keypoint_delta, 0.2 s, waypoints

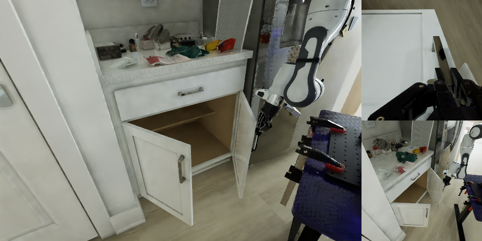R 361 519 725, -23 97 4, -15 0 -99, 15. Camera 194, -3 51 86, 100 6 0

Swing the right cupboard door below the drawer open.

R513495496497500481502500510
